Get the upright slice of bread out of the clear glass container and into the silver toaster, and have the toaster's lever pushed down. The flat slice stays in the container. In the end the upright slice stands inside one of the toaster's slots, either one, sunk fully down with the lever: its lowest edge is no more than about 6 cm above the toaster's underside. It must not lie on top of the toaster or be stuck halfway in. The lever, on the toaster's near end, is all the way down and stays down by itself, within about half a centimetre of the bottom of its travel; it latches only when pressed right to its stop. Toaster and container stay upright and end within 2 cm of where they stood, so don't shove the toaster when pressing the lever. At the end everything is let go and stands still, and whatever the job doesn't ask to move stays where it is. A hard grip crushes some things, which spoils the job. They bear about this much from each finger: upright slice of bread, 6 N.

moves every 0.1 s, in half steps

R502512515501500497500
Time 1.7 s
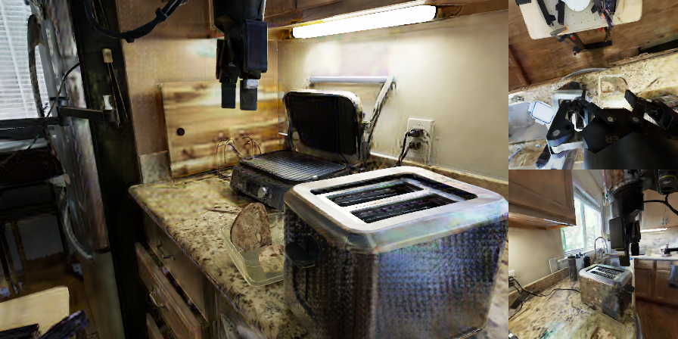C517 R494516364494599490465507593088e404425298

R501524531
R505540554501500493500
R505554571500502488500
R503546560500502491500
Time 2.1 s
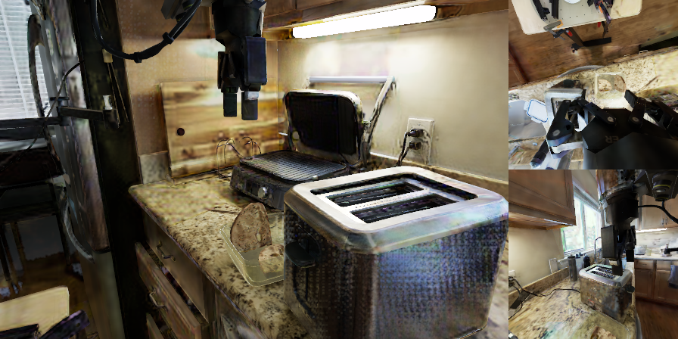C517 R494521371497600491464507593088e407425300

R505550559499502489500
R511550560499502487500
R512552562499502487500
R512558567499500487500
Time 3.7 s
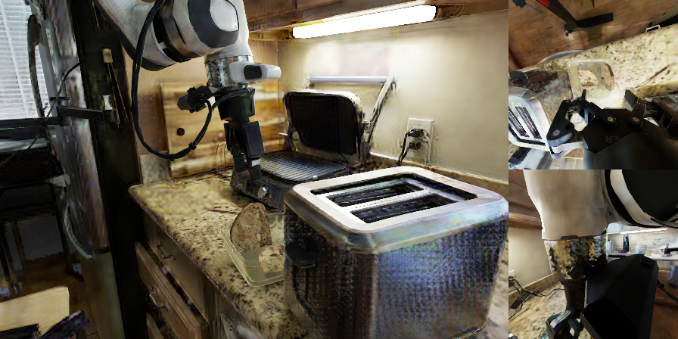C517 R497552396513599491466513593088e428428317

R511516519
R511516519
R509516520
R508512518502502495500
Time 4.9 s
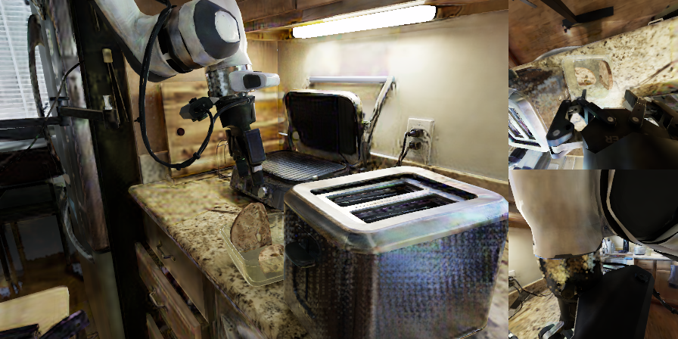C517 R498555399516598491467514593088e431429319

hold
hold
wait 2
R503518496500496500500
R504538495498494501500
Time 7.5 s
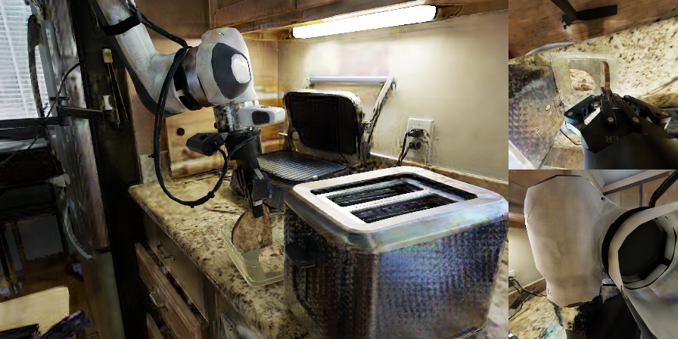C517 R500570398516598492461514591009e441434324

R498496497
R496496497
R496496497
R499496498
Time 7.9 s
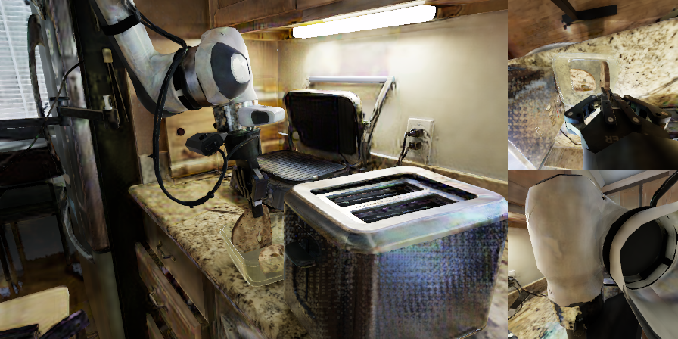C517 R500570398516598492461514591008e441434324

R499496498
hold
hold
hold
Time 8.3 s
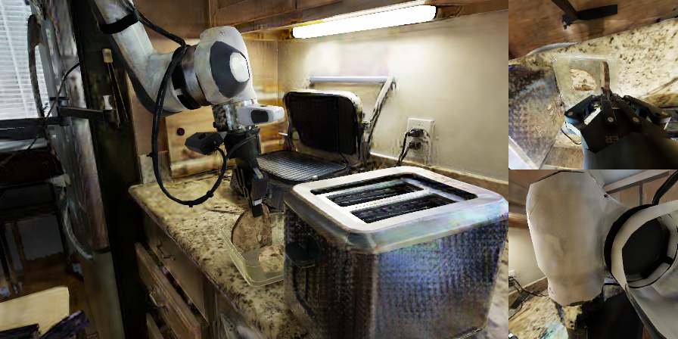C517 R500570398516598492461514591008e440433324

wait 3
R500482500
R500464500
R503432496
R502410492
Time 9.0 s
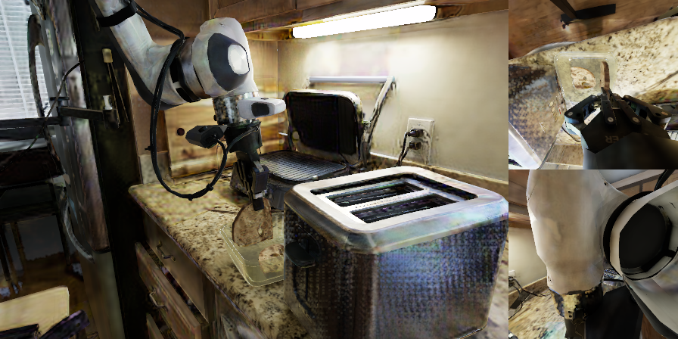C517 R501565399516598493462512592008e437432322

R503382485
R504364482499500503500
R509354479
R516350475500502504500
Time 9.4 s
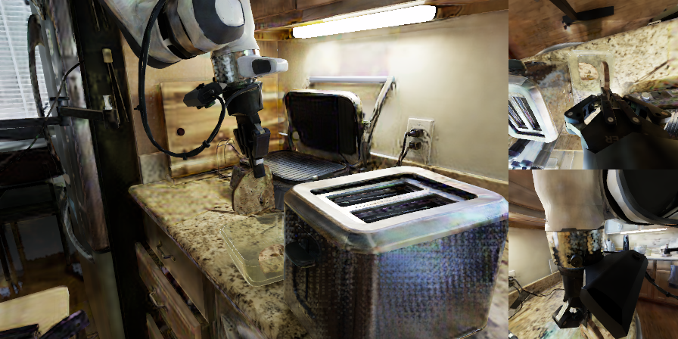C517 R502546397516599495463511592008e427428315

R527356467501502506500
R536360462502502508500
R554374449502502508500
R566386441502502508500
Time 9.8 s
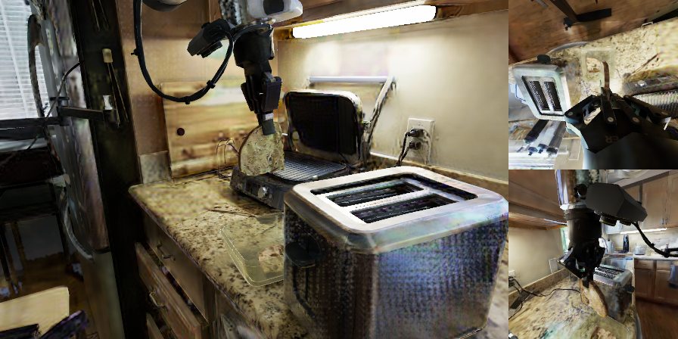C517 R507525391515599497465508593008e419426309

R571416438502500508500
R572440440502500508500
R569458443502500508500
R569472443500500509500
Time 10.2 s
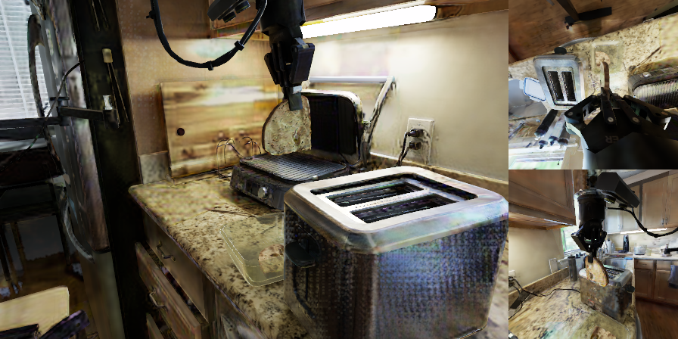C517 R518514381514599500466505594008e417425306

R572480444500500509500
R572486444500500509500
R577494446500500509500
R579502445500500509500
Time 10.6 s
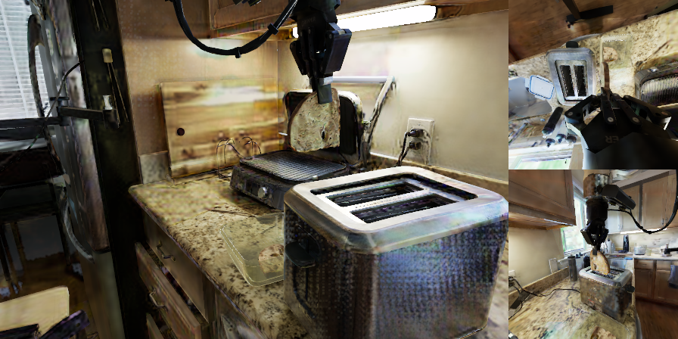C517 R528512371513599502467503594008e420425305

R578506450500500509500
R560508464500500509500
R553508473500500509500
R547508478499498507500
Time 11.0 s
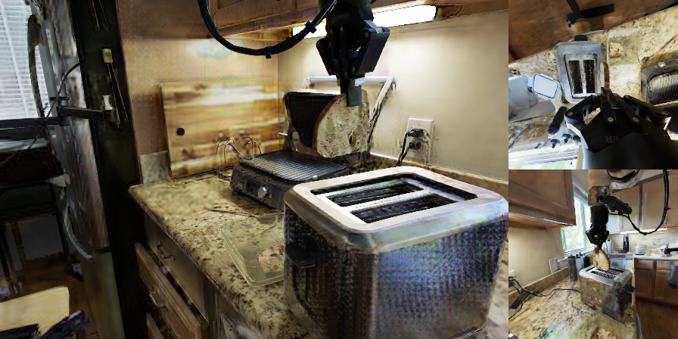C517 R536512364512599503468501595008e423426306

R544506480499498507500
R541506479499498507500
R536506482499498507500
R533508486499498507500
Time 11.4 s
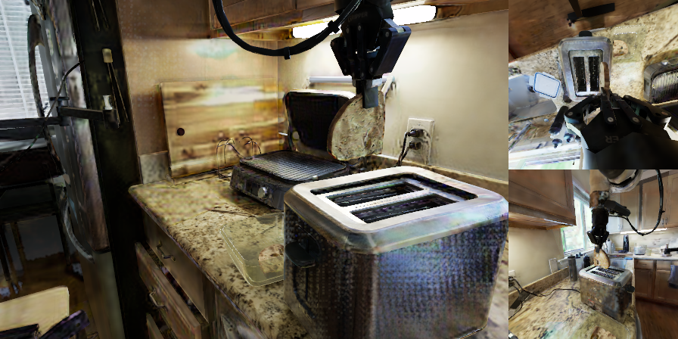C517 R540512361511599503468500595008e426426306

R530508488498498505500
R528508489498498505500
R528506489498498505500
R529506491498498505500
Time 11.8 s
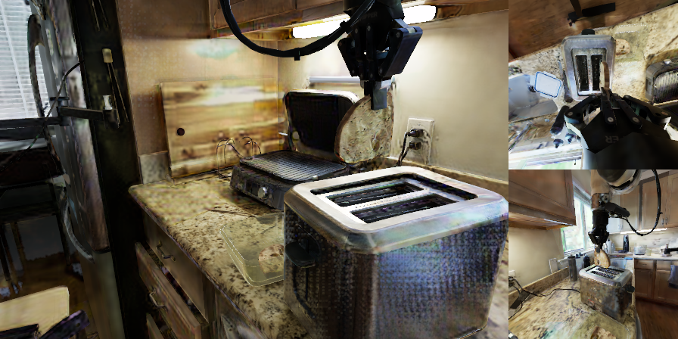C517 R542513359511599504468500595008e427426306

R524506494498500505500
R521506497498500505500
R516506500498498505500
R516506500498498505500
R514504501498498505500
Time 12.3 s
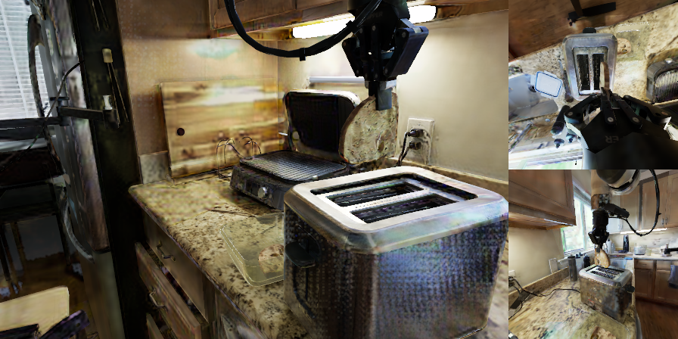C517 R543513358511599503468500595008e428427306

R514504501498498505500
R514504501498498505500
R510504501
R505502502
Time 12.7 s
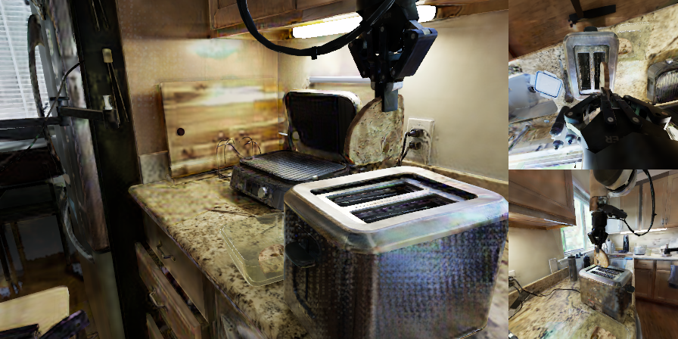C517 R545513358509600503467500595008e430427307

hold
R497498502
R496498500
R496498500
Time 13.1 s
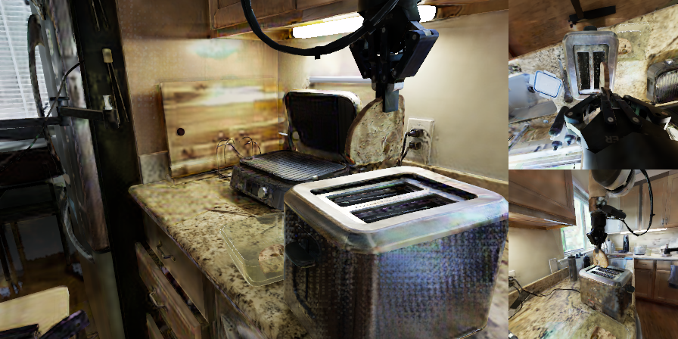C517 R545514358508600503467500594008e431427307

R496500497
R496500497
R496500497
R496500497
R496500497
R496500497
R496500497
R496500497
R496500497
R496500497
R496500497
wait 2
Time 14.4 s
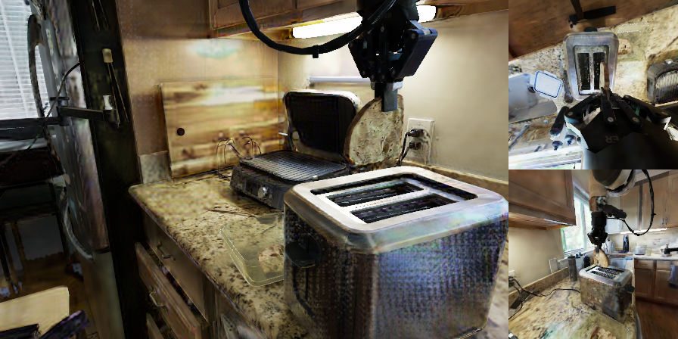C517 R545513358508600503467500594008e431427307

hold
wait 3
R505514497
R507526492500496500500
R509554491500494500500
